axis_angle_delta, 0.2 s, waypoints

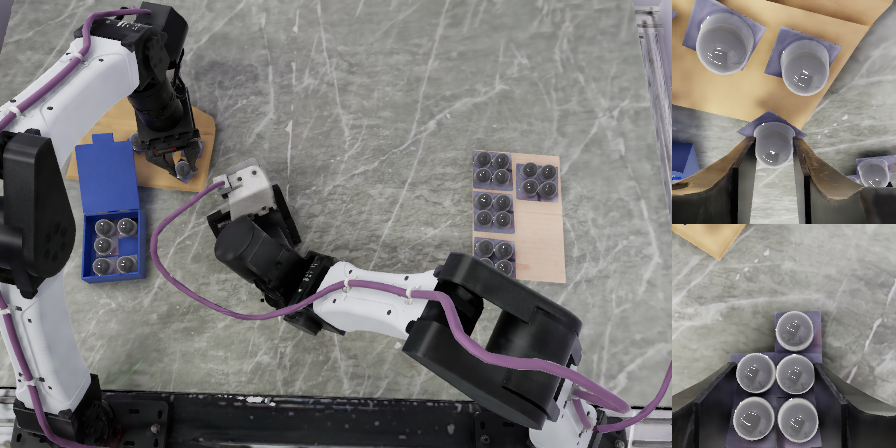R 292 116 31, 75 41 -51, 48 -88 1, 50. L 378 226 45, 3 1 -100, 27 -96 0, 23. Camera 15 -10 833, 33 0 -94, 3 -100 1

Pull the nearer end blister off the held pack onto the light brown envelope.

right position: 0.0 0.0 0.0; gripper: 4.5
left position: 0.3 0.4 -1.0; rotation: 0.08 -0.37 -0.93 2.2; gripper: 1.6
